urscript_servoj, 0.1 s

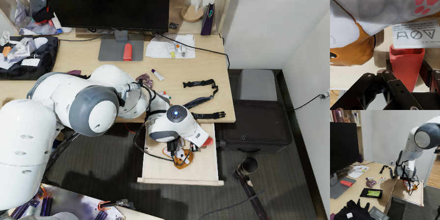R joints -8 61 -21 -107 52 178 5, 488 -396 -52, 10 -32 -94, 95 30 0, 43. Camera 136 -326 928, 43 11 -89, 25 -97 0
servoj([-0.1372, 1.0672, -0.3661, -1.8642, 0.9120, 3.0981, 0.0950])
rq_move(129)

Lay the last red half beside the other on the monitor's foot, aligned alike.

servoj([-0.0572, 0.9836, -0.4453, -1.9397, 0.9038, 3.0481, 0.1156])
rq_move(245)
